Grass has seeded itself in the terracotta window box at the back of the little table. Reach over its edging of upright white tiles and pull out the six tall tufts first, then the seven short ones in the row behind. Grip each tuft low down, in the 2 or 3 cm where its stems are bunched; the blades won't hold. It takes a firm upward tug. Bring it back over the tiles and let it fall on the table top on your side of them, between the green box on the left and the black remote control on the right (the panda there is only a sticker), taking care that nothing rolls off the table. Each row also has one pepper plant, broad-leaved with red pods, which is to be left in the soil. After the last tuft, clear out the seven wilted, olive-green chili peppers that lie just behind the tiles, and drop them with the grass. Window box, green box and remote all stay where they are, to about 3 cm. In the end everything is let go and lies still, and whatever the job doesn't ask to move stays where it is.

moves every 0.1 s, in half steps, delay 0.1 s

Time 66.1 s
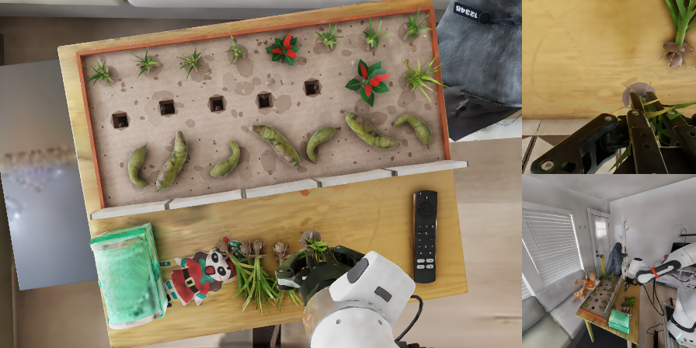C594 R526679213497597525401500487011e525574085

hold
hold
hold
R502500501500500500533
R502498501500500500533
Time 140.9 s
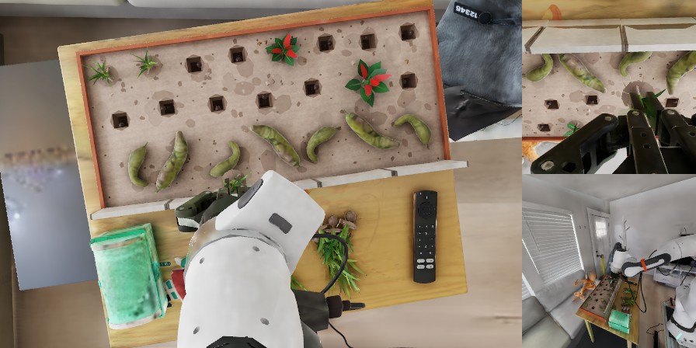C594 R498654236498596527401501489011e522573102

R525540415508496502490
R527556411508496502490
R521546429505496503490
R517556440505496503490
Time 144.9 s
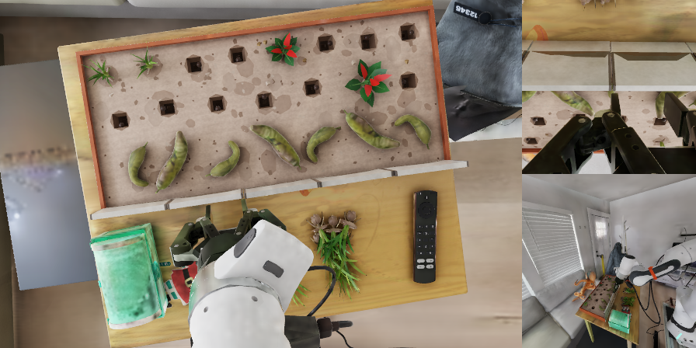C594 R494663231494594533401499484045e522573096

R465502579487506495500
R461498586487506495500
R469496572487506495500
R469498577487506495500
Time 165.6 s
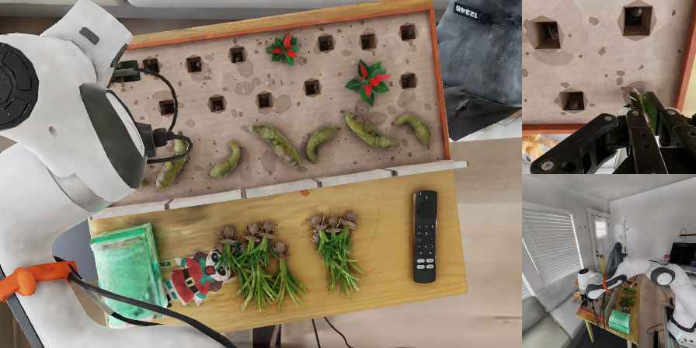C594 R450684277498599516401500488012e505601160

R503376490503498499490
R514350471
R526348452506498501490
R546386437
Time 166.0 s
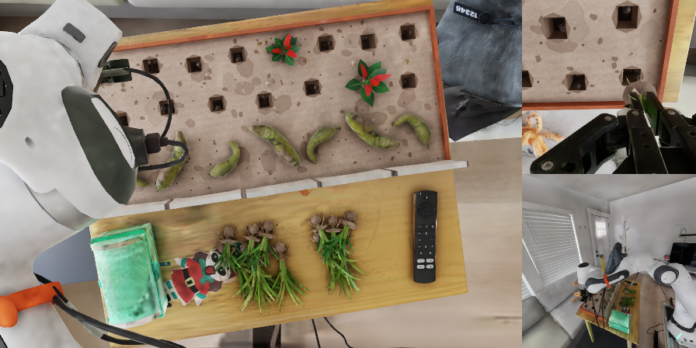C594 R449669275497598517401499487012e506597156

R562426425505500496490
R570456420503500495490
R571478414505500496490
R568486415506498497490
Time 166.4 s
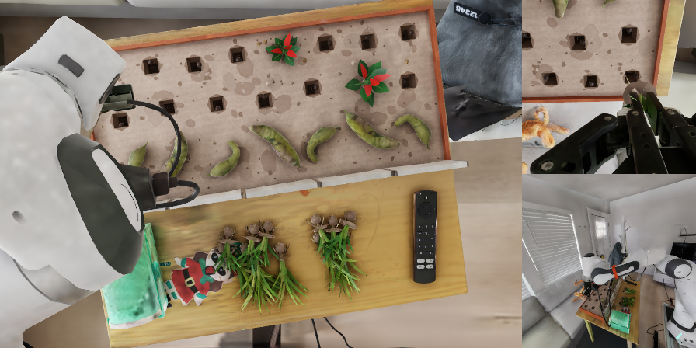C594 R454656266496598519401499487012e509588146

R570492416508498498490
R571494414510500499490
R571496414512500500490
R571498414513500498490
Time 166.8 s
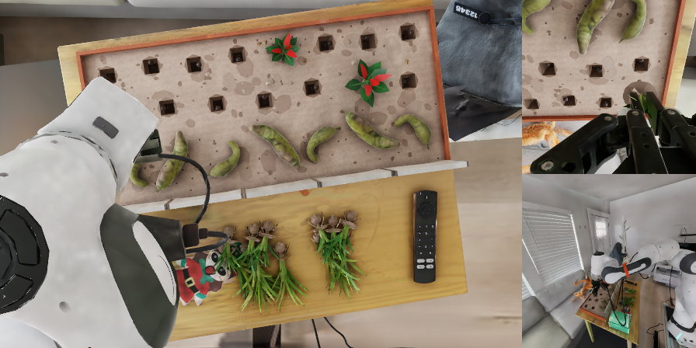C594 R462654253497598520401499487012e514579130

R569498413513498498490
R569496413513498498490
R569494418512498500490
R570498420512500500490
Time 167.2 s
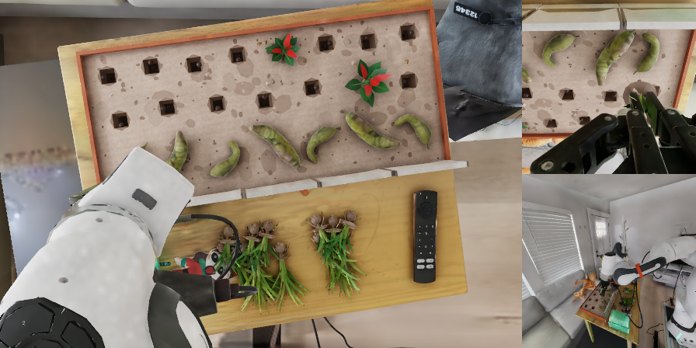C594 R469655239497597523401500487012e517574114

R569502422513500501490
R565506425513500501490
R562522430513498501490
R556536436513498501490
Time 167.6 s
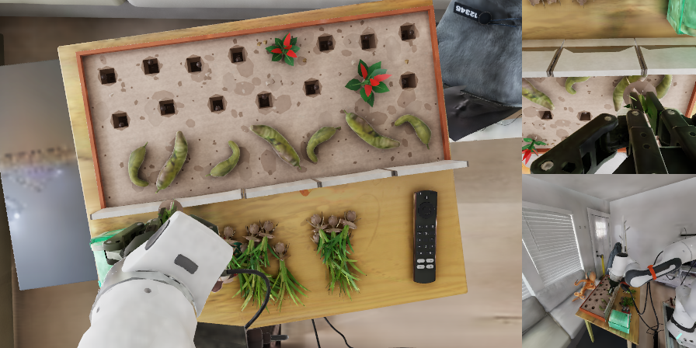C594 R478657227497596526401500488012e520573099

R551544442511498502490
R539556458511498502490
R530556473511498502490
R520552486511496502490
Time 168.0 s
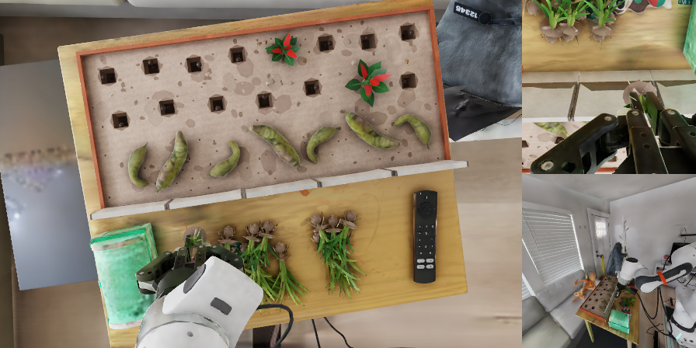C594 R484665217497596529401501488012e522574088

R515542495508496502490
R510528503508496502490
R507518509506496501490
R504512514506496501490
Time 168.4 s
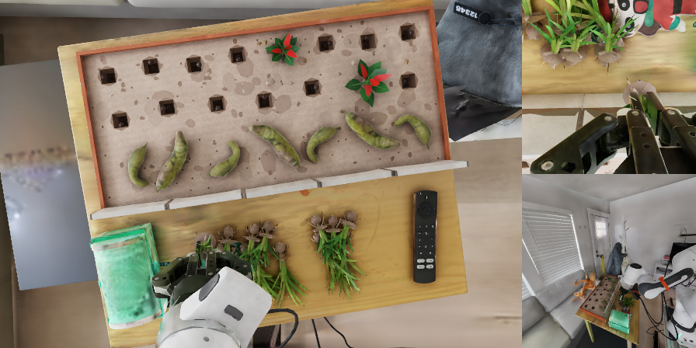C594 R486674214497595531401501488012e522574086

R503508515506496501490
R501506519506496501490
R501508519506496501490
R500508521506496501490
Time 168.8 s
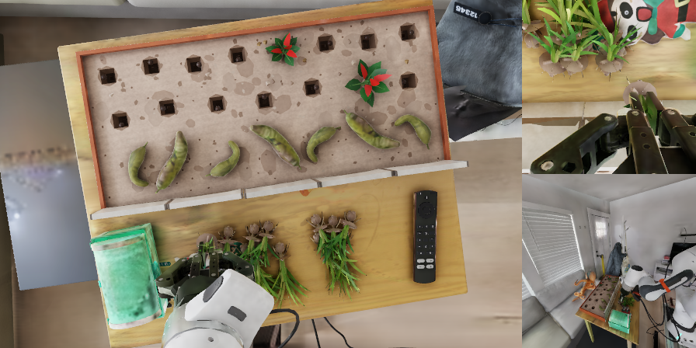C594 R487677213497595532401500488012e522574086

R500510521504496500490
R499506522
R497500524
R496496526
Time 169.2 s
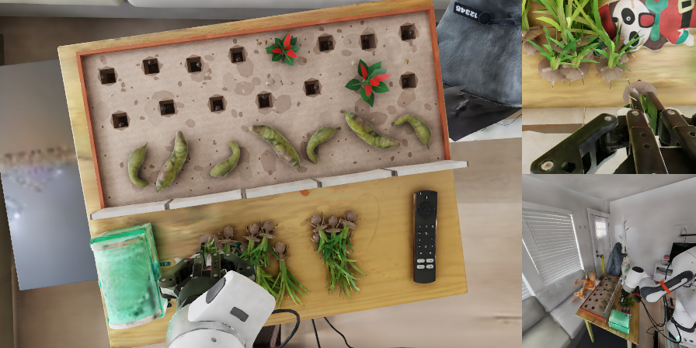C594 R487679212496595532401500488012e522574086

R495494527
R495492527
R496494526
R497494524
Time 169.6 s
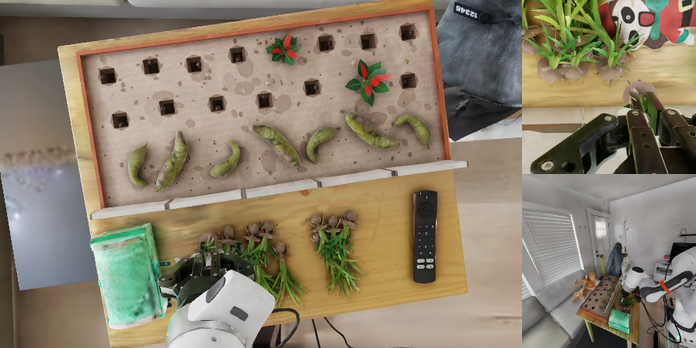C594 R487679213496594533401500488012e522574087

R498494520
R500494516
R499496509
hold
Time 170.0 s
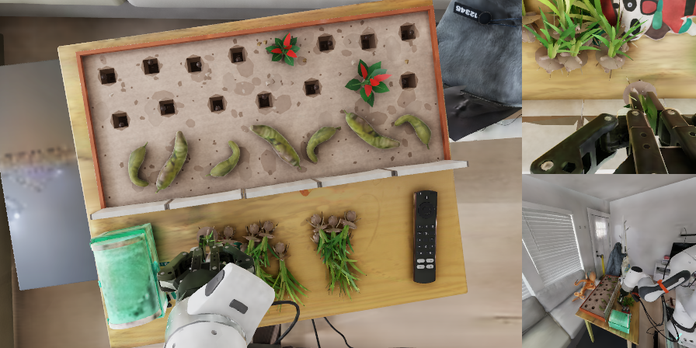C594 R487679215496594534401500487012e522574089

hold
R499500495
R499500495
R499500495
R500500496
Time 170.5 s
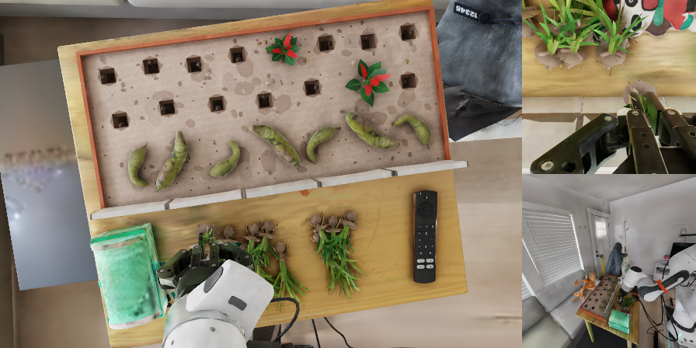C594 R487679216496594534401500486012e522573090

R500500496
R502500497
R502500497
R502500497
R502500497
R500500496
R500500496
R500500496
R502500497
R502500497
R502498497500502500531
R502498497500502500531
R498476499500504500530
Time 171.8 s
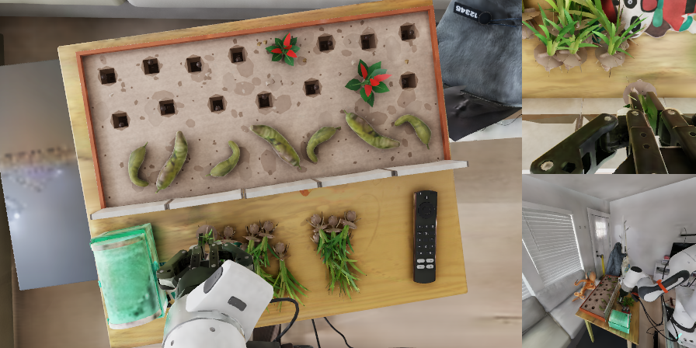C594 R487679216496594534401500486017e522573089

R496454502497508501521
R477428519490520501511
R457410537485530503500
R437420556479538504500
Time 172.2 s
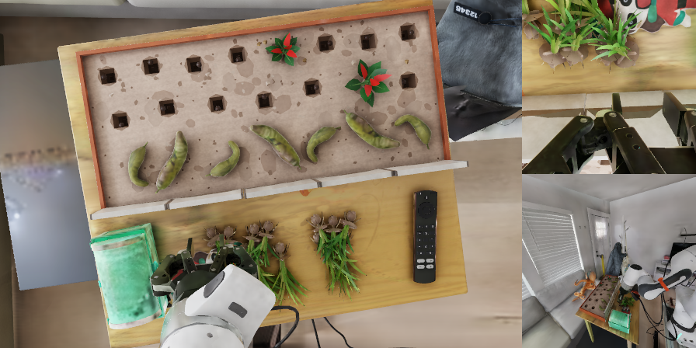C594 R486673216497595532400499493042e522574088

R426440570476540505500
R442474563480530502500
R440496574479532504500
R436506578476536505500
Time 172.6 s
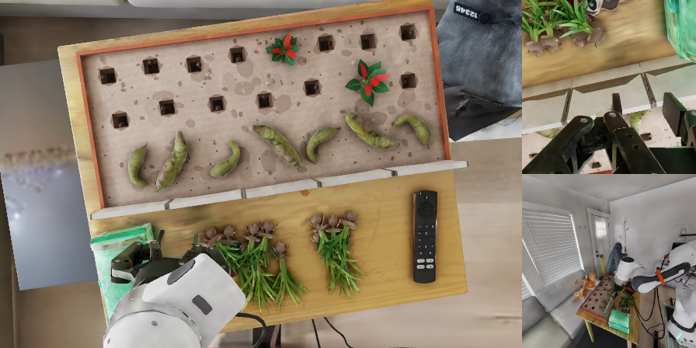C594 R478662220500597525401497511042e520573095

R425508584474540505500
R415508589471542506500
R432510576478530506500
R436510574481528505500
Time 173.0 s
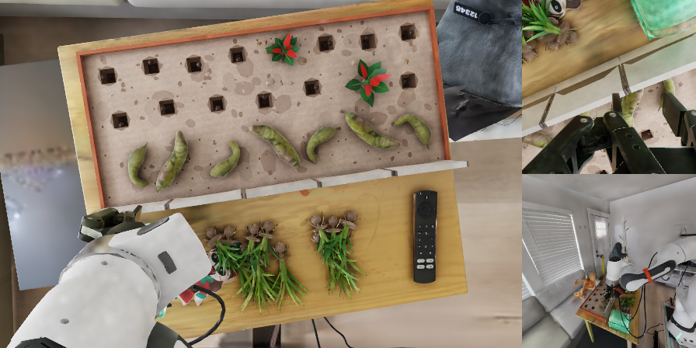C594 R470661228502599515405498531042e517574109

R442510568481524505500
R441508561483524506500
R444506555485520505500
R447508550486516504500
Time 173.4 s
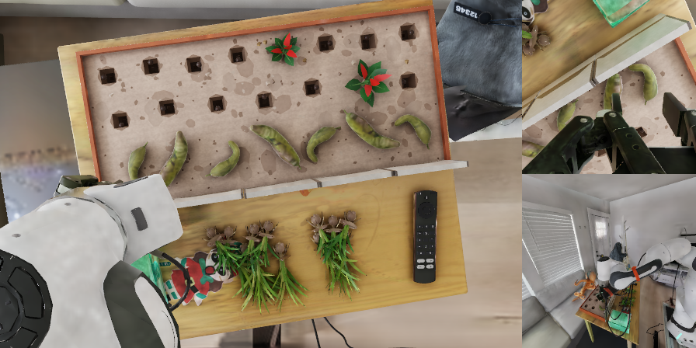C594 R463662235502600508410499543042e515576123

R454508543488512505500
R457508537491508504500
R463508532491506504500
R465508528491504504500
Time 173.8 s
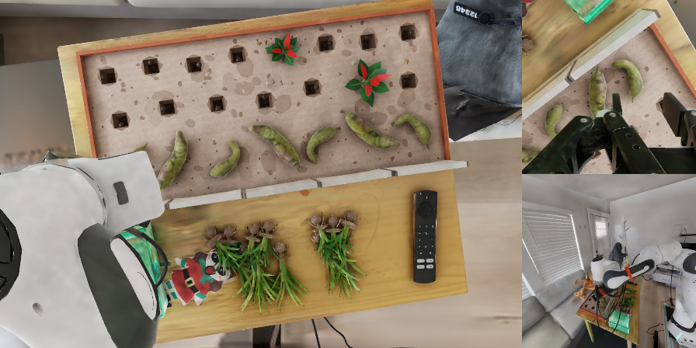C594 R459662240502600504413499549042e514579131

R466508526491504504500
R466508526492504502500
R470508524494504503500
R474510520494502503500
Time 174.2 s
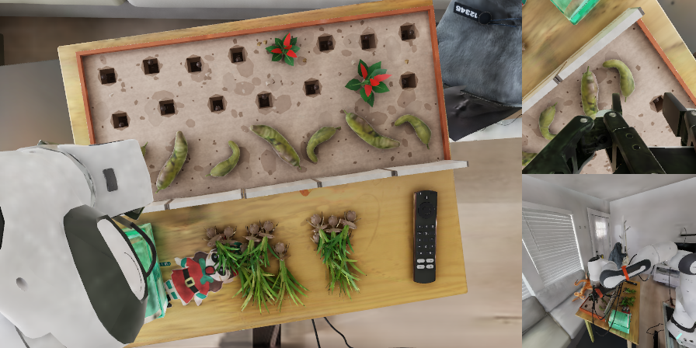C594 R457662242502600502414500552042e513581134

R479510516495500504500
R484508511
R485508510
R485508510
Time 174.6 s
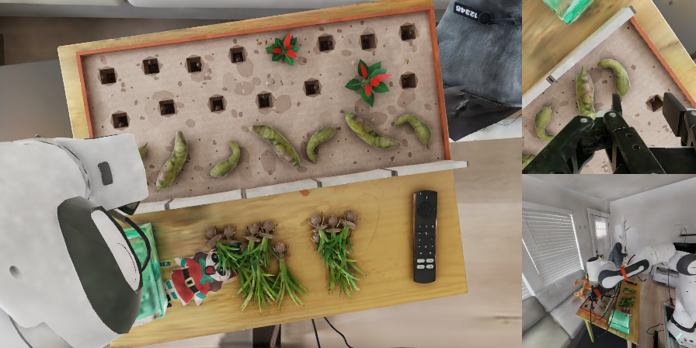C594 R456662243501600502415500553042e512582136

R486508508
R490506506
R495504504
hold
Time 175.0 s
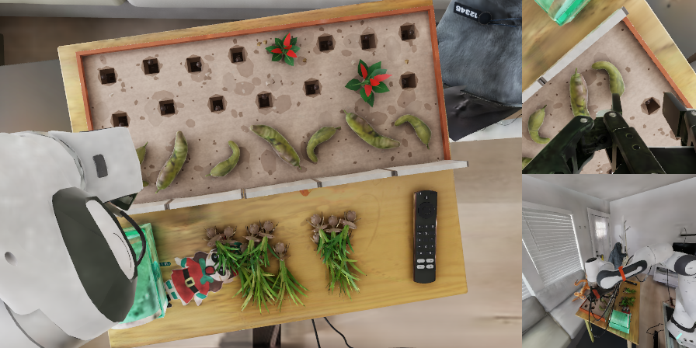C594 R454663244501600501415500552042e512583138

hold
R502496497
R500498496
R500498496
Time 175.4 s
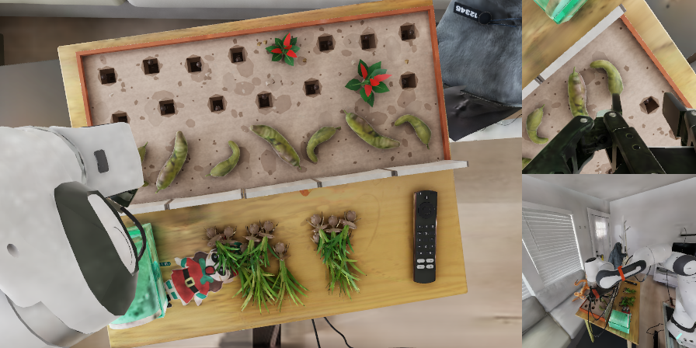C594 R454663244500600500415500552042e512583139

R500498496
R500498496
R500500496
R500500496
R502500497
R502500497
R502500497
R502500497
R502500497
R502500497
R502500497
R502500497
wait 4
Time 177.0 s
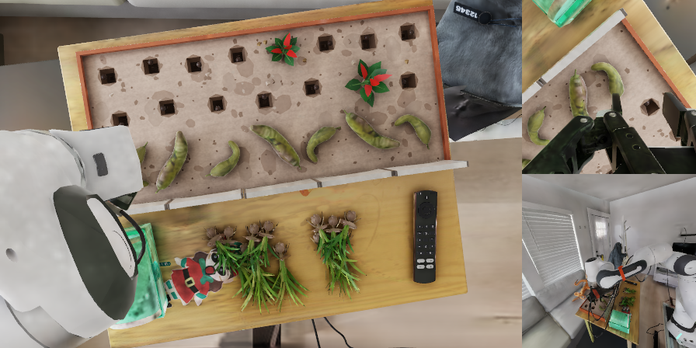C594 R454663244500600500415500552042e512583139

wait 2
R517504498500490500500
R535510492500480500500
R536530493500466500500
R531550495502458501500
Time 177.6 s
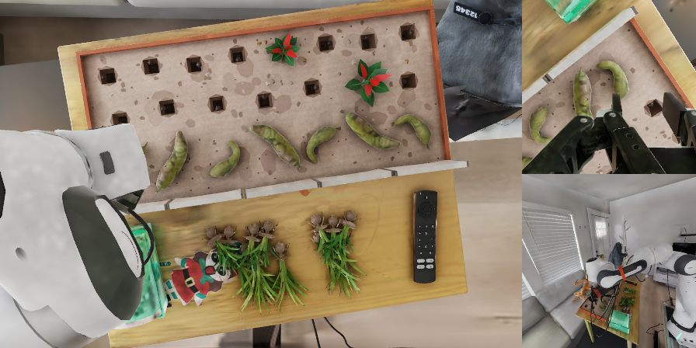C594 R456664243500600499412501547042e512583138

R516570500502460501500
R504578500504468500500
R498566503504478500500
R496558507504486500500
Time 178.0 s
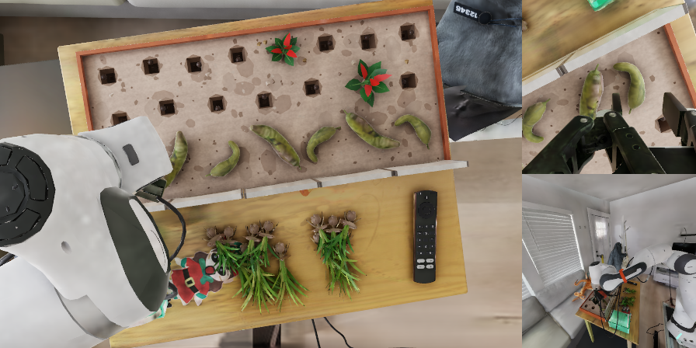C594 R460673241500600498405501531042e514582137

R496548511504490500500
R495544516504494500500
R496538519504496500500
R495534520
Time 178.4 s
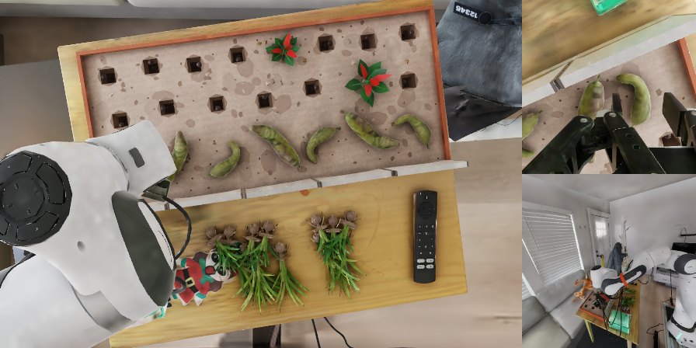C594 R460679240500600498404501528042e514582138

R495530520
R495530520505496499500
R495530520505496499500
R495530520505496499500
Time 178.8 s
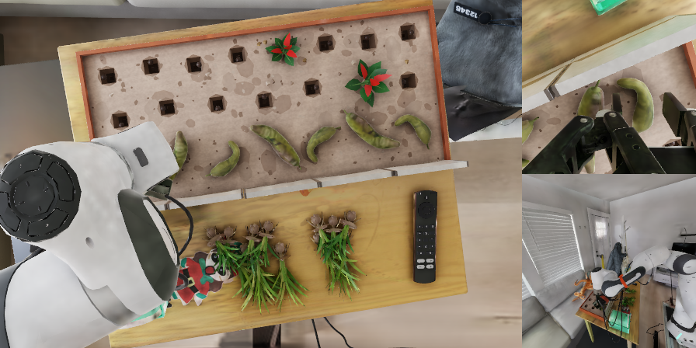C594 R460682240500600498404500528042e514583138

R497526521505496499500
R497520521505496499500
R497516521505496499500
R497512521505496499500
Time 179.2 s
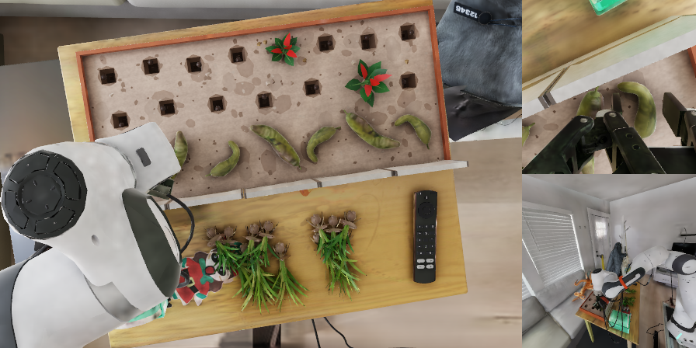C594 R460685240499600498404500528042e514583139

R495510520504496498500
R495510520504496498500
R495510520504496498500
R493508519
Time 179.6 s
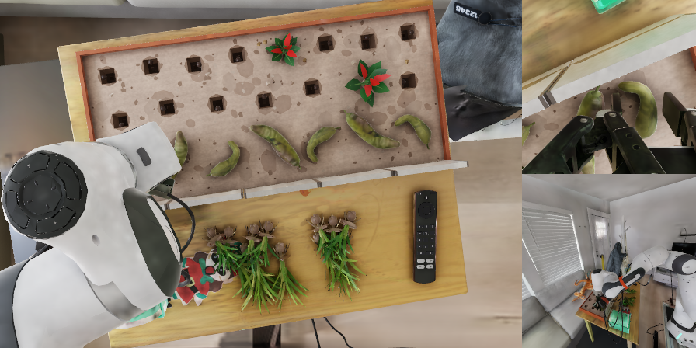C594 R460685240500600498404500528042e514583139

R493506517
R493502512
R493498508
R494496503
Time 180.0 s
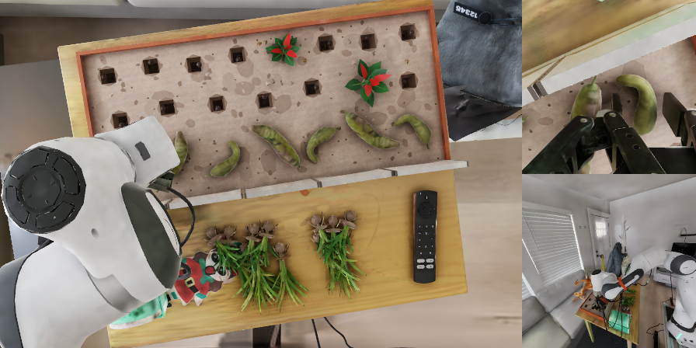C594 R460686242500600500404500526042e513584141

R498496499
R499498497
R502500497
R503500495
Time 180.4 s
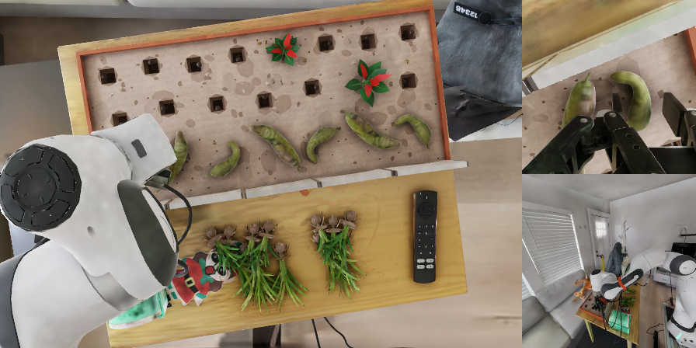C594 R459686243500600500403500526042e513584141

R503500495
R503500495
R503500495
R503500495
R503500495
R503500495
R503500495
R502500497
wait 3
R501498498500502500460
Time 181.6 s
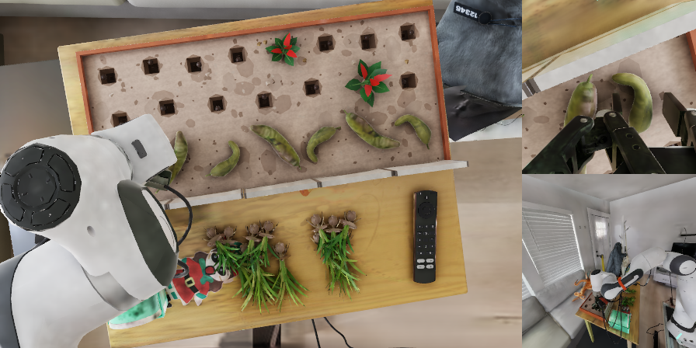C594 R459686243500600499403500526042e513584141

R501498498500502500460
R501498498502502501460
R501498498502500501471
R501498498502500501481
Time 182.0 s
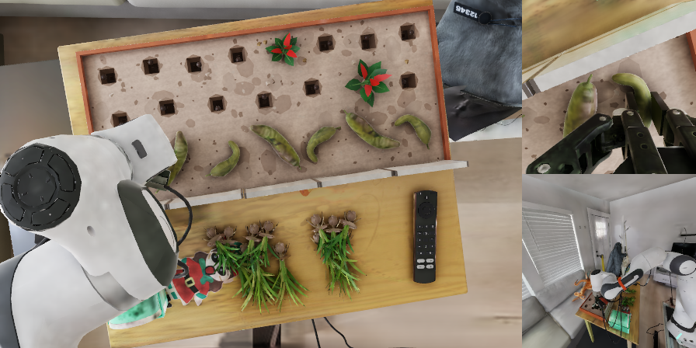C594 R459686243500600499404500526016e513584141

R501498498502500501487
R501498498502500501487
R501498498502500501487
hold
hold
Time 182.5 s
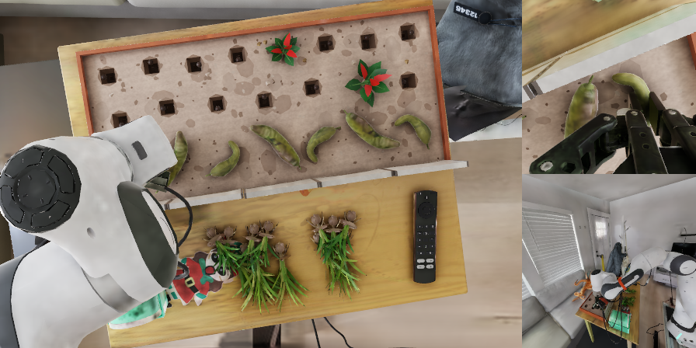C594 R459686242500600499404501526013e513584141

hold
R498502503
R498502503
R498502503
